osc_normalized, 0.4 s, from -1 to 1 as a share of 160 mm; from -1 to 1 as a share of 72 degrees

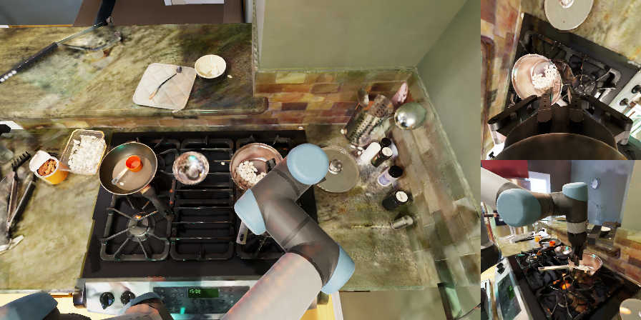R 457 -233 206, 22 10 -97, -88 -42 -24, 33. Camera 182 -134 915, 46 0 -89, -1 -100 0

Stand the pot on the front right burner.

[0.013, 0.010, -0.035, 0.000, 0.000, 0.000, 0.23]
